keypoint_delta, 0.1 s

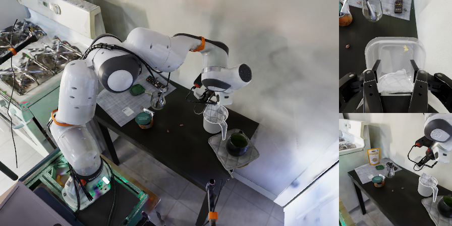R 172 851 809, -30 82 48, 62 -21 76, 51. Camera 1080, 0 78 63, 100 0 0

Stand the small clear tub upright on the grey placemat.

R399482532511521452504509499
